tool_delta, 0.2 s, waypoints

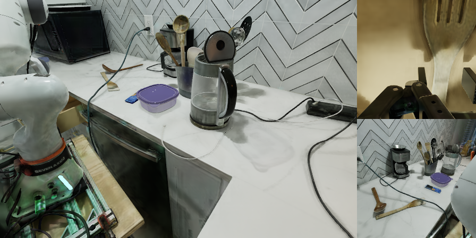R -748 560 917, 12 99 3, -24 0 97, 44. Camera 403, -1 57 82, 100 2 0

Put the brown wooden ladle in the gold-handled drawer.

R503465421502503480501
